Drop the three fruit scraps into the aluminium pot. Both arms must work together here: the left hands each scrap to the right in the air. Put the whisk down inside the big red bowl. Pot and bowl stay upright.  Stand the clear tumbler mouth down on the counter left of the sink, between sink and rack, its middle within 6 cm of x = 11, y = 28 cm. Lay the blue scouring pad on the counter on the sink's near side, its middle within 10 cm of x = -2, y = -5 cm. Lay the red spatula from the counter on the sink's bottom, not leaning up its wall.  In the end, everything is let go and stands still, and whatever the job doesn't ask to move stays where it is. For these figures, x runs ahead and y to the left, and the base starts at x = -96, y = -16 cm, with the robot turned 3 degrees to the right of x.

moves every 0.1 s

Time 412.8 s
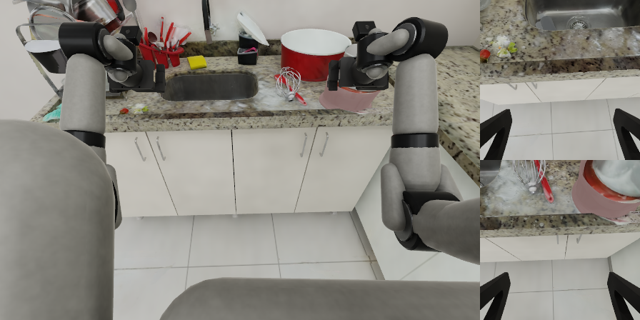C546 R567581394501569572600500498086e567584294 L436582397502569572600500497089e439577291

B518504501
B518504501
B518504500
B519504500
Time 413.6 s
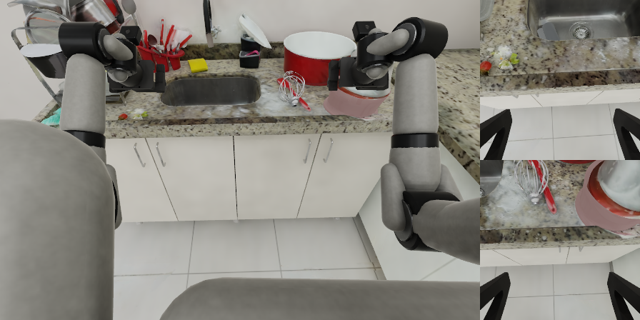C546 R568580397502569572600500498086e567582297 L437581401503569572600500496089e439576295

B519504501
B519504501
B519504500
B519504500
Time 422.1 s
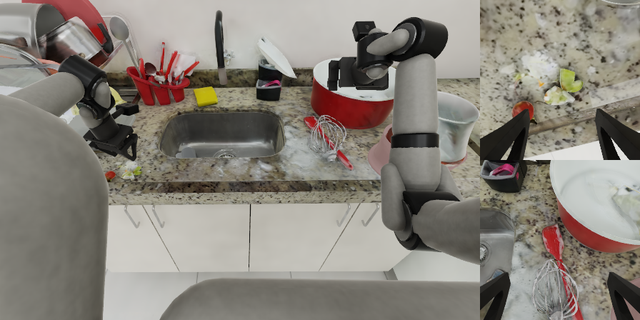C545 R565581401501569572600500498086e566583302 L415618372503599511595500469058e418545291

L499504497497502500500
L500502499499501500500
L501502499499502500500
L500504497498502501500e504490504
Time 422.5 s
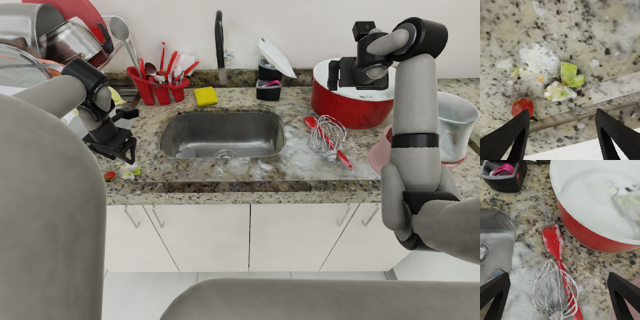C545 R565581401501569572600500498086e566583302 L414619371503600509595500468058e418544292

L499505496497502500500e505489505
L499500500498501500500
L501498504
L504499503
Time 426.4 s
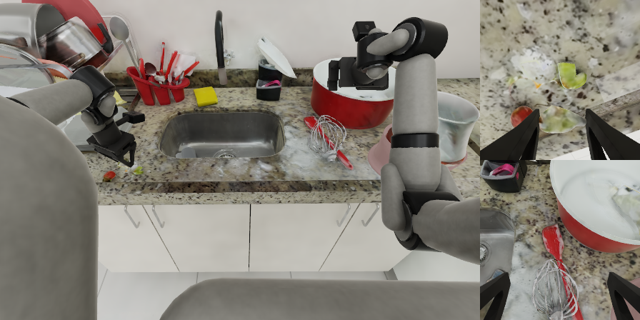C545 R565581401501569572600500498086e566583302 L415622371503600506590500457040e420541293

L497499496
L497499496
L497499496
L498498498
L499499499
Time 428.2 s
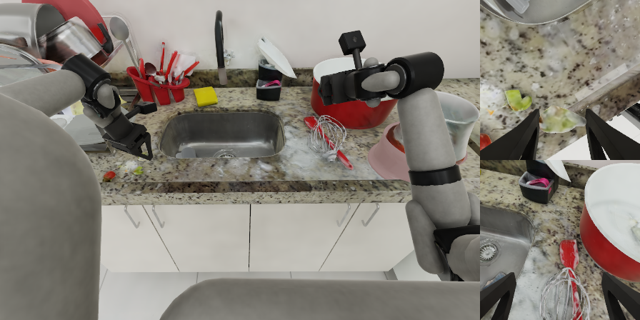C545 R556582397486553583597491523073e579590289 L432616371527596509584481450040e417539290

R482506488511485495490 L535486506505506486500
R481504489511485495494 L535485506505505486500
R480504489512485495500 L536485506505505486500
R482505489512485495500 L535485506505505486500
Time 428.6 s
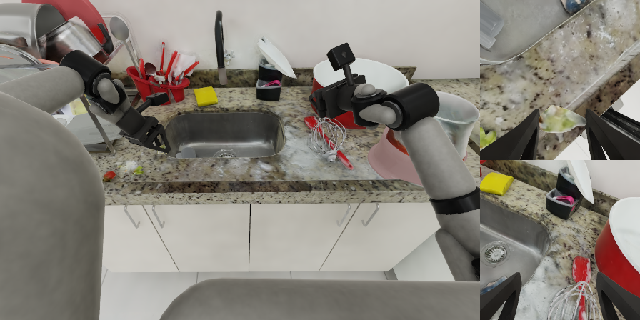C545 R548584394471540587589479540066e589591279 L446610372546588511576468443040e416539288

R482506488511485495500 L536485506505506486500
R481505488511485495500 L536484506505506486500
R479504488512484495500 L536484506505505486500
R479504488512484495500 L537484507505505486500
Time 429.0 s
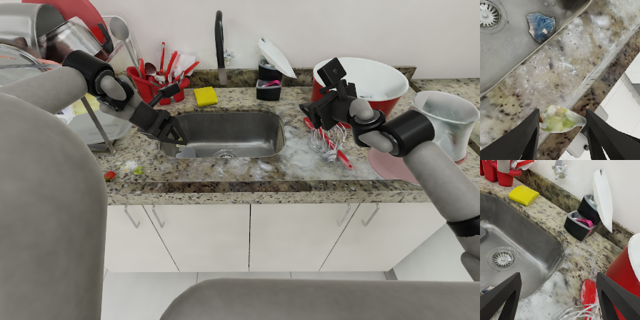C545 R539584390454527585578466553066e595589272 L459605374561578512565459436040e416541288

R480505488511485495500 L538485506505506485500
R481507489511485495500e511491493 L540484506505506485500
R481508489511485495500e509491496 L541484506505506485500
R482507489511485495500 L540483506505506485500e504518505
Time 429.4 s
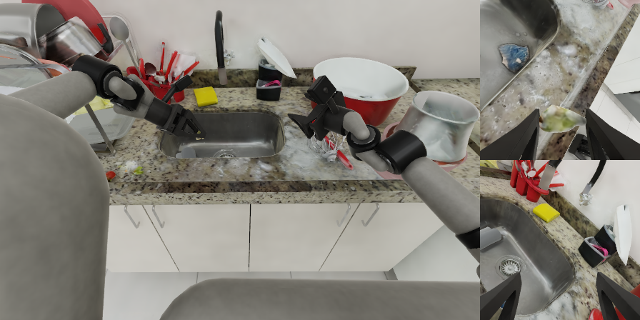C545 R531587386438517577563452561066e599587270 L472600375576564511552451430040e417544289

R481503490512485495500 L540483506505506485500e505519506
R481504490512485495500 L541484505505506485500
R481504490512485495500 L541484504505506485500
R480500491512485496500 L540483505505506485500
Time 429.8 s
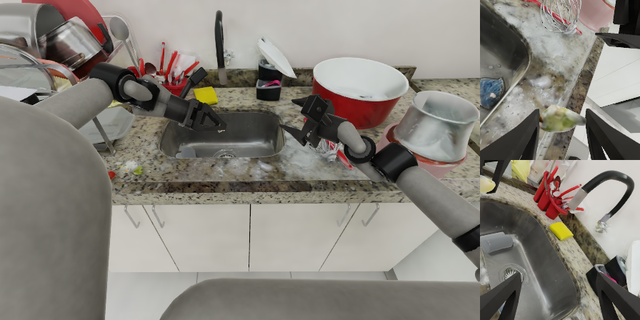C545 R524589381424511565545437563066e598587270 L487594376587549508537447424040e419551292

R478499490512484496500 L540483504505505486500
R479500491512485496500 L541486503504504487500
R480499491512485496500 L539489502504503489500
R484498493510488497500 L540492501503503492500
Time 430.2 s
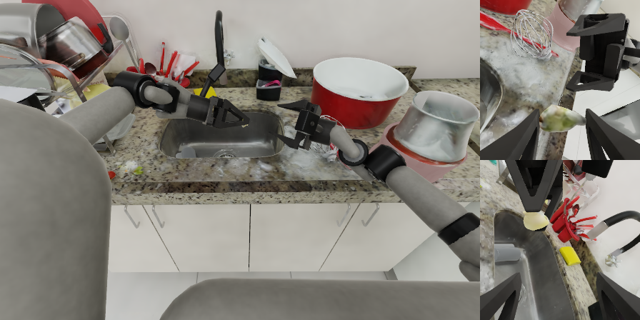C545 R516591378413506549529426560066e595588274 L502591376594535504524444420040e423557295

R488497496508492498500 L539494500503501495500
R493497498504496499500 L536497498502500497500
R496497499 L533500496
R498497500501499499495 L520501498
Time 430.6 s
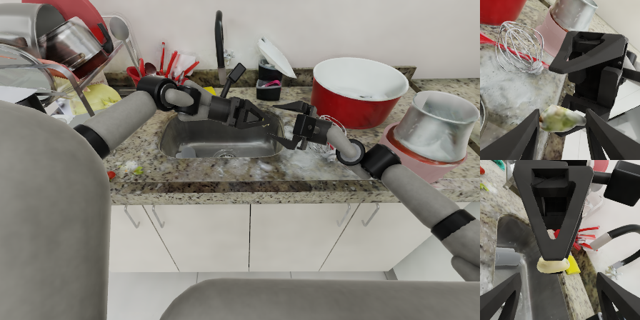C545 R514591377411505545525423558065e594588276 L513590375595532504521445419040e427560297

R498497500501499499505 L509498500e504508501
R498497500 L502498502e502506500
R499498499500499500505 L502499502
L501498502
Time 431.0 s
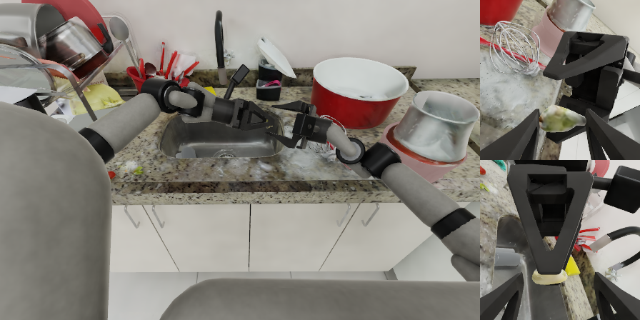C545 R513590377411505545524422558061e594588277 L515590374595531503520444420040e428562297

L501497503
R500499500500500500505 L501498503
L501499502
hold
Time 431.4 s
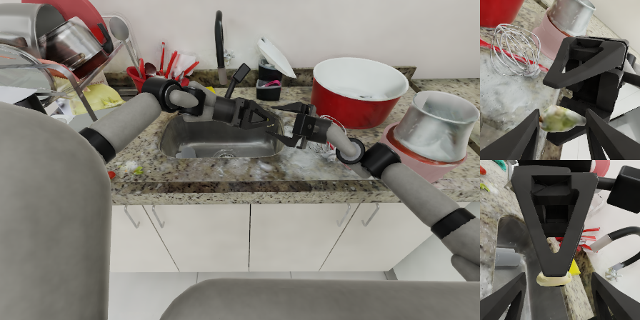C545 R513590377411505544524422558057e594588277 L515590375595531504521445419040e428562297

R500499500500500500505
hold
hold
R500499500500500500505
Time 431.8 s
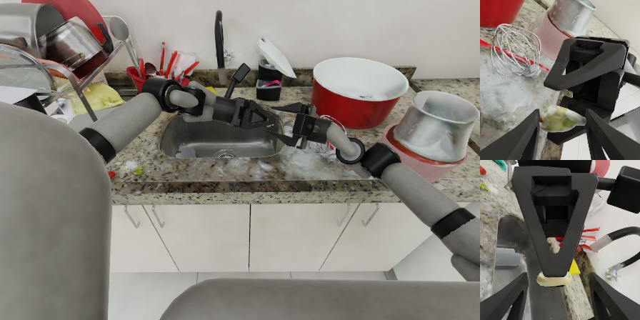C545 R513590377411505544524422558054e594588277 L515590375595531504521445419040e428563297

hold
hold
R500499500500500500505
hold
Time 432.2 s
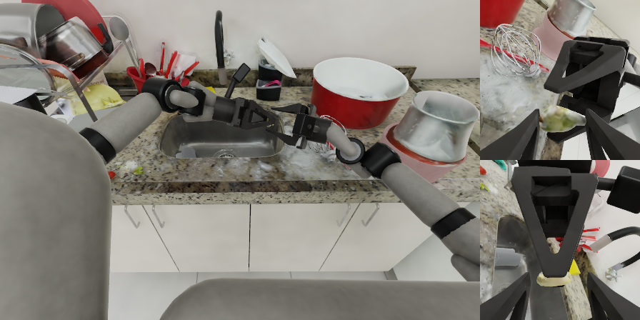C545 R513590377411505544524422558050e594588277 L515590375595531504521445419040e428563297

hold
R500499500500500500505
hold
hold
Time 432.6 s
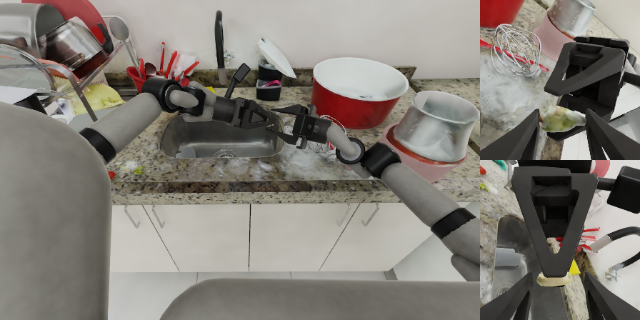C545 R513590377411505544524422558045e594588277 L515590375595531504521445419040e428563297

R500499500500500500505
hold
hold
R500499500500500500505
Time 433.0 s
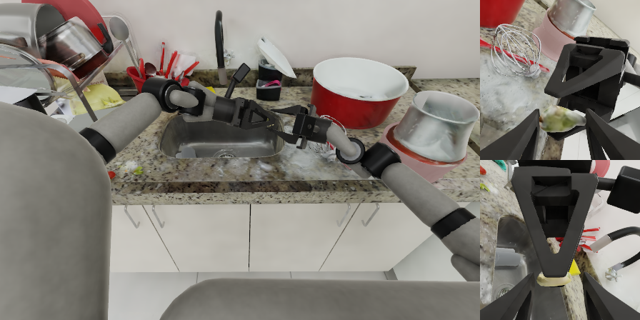C545 R513590377411505544524422558042e594588277 L515590375595531504521445419040e428563297

hold
hold
R500499500500500500505
hold
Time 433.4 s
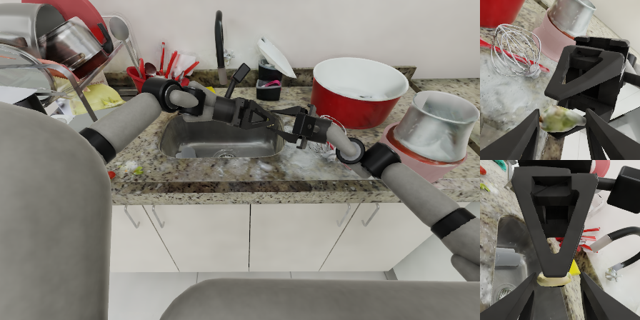C545 R513590377411505544524422558037e594588277 L515590375595531504521445419040e428563297

hold
R500499500500500500505
hold
hold
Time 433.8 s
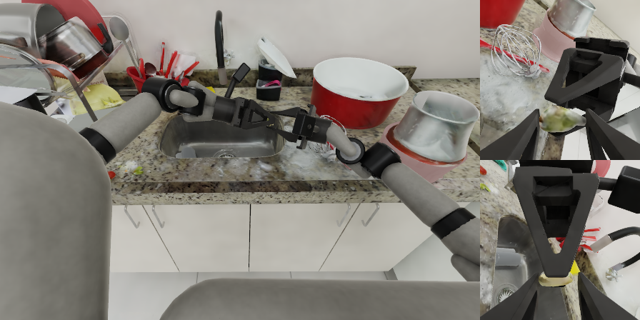C545 R513590377411506544524422558033e594588277 L515590375595530504521445419040e428563297

R500499501500500500505
hold
hold
R501498501500501500505
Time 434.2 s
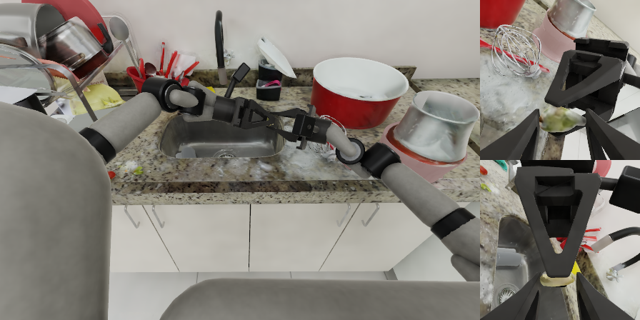C545 R513591377410506544523422558030e594588277 L515590375595530504521445419040e428563297

hold
hold
R499499500500500500505
hold
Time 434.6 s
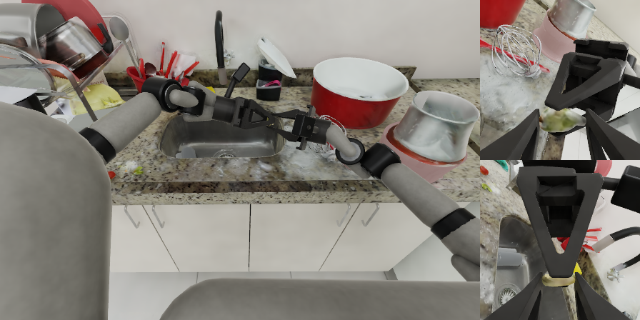C545 R513591377410506544523422558027e594588277 L515590375595530504521445419040e428563297

hold
L499499500500500500522
L500499499500501500522
L500499499500501500515
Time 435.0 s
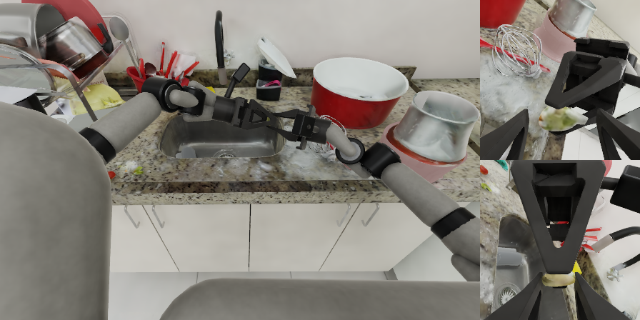C545 R513591377410506544523422558027e594588277 L515590375595531504521445419060e428563297

hold
hold
hold
hold
R509497504498501501500 L492498501
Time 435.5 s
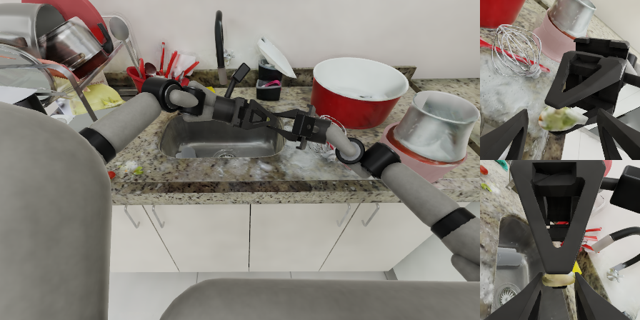C545 R513590377410506544524423559027e594587277 L515590375595530503520445419060e428562297

R518494508497502501500 L484497503
R528493512495504500500 L474498505
R531492514494504499500 L465498508501499503500
R532492514494503498500 L463499507502499505500
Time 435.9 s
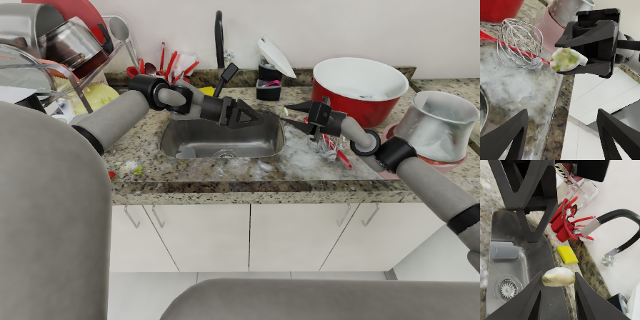C545 R522588380412507548528427562027e597585276 L508590375595531501519445419060e426560296

R531490514494503499500 L465500506502500506500
R533492514493504499500 L466502504502500507500
R534495514493504499500 L466505503502500509500
R534494515493504499500 L467507501502501510495
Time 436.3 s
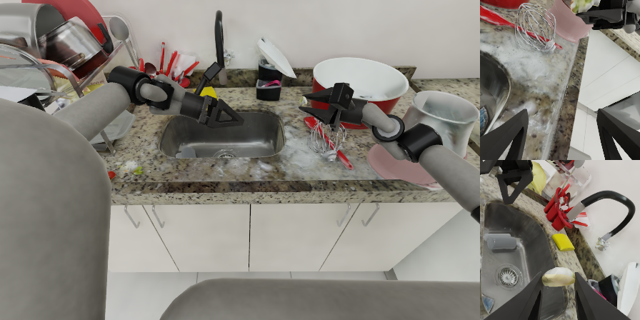C545 R535583386415512551531433567027e602579277 L494592377591542502525449417059e422555294

R533493515493504499500 L467508501501502511495
R533492514494504499500 L468511499501502512495
R534492514494504499500 L468511498501502513500
R535493513493505500500 L468511498502502513500
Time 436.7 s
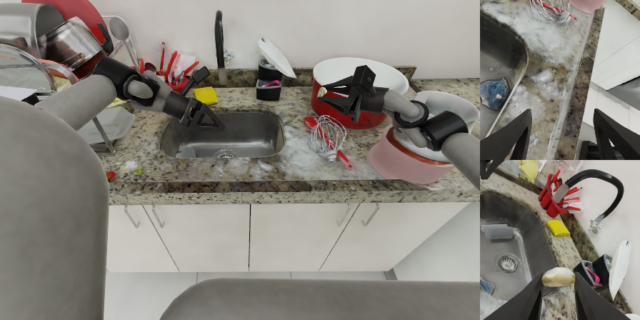C545 R548580391418516554535439571027e605574277 L482596377583556500530456415054e420550293

R535493512493505500500 L468511498502502513500
R535494510493505499500 L468511498501502512500
R537495509492505499500 L468511498501502512500
R537494508492505500500 L468511498502502513500
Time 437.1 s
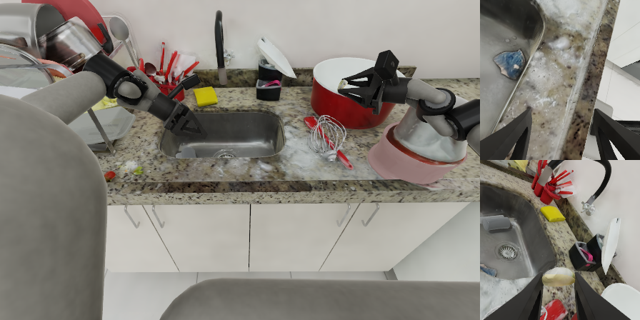C545 R559578394421521557539445574027e607570277 L472601376573568499533462414054e419546292

R537494507492505500500 L468511498502503513500
R537496505492505499500 L468510498501503512500
R538496504492505499500 L467510498501502512500
R538497502492505500500 L468510497501502512500
